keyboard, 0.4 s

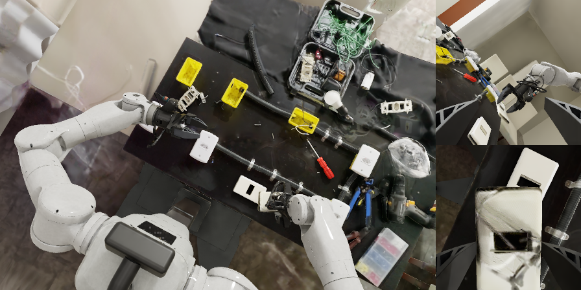R 225 1044 -95, -17 98 0, 5 1 100, 72. L -60 944 157, 94 -10 -33, -27 -82 -50, 88. Camera 1150, 0 99 11, 100 0 0

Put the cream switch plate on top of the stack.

R> a29 f24 w12 e14 x40
